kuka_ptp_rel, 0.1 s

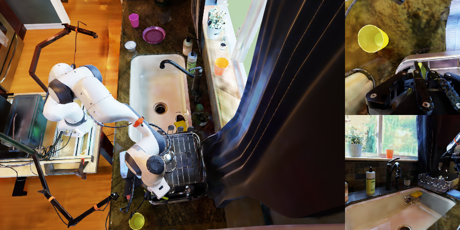R joints -10 27 -36 -97 4 117 -43, 460 -460 168, -18 -13 -98, 5 99 -14, 10. Camera 572 -623 1303, 2 45 -89, 100 -3 1

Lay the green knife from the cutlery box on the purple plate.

PTP_REL {A1 0.03, A2 -0.24, A3 -0.07, A4 -0.15, A5 -0.15, A6 -0.06, A7 -0.04}
GRIP(10.1)
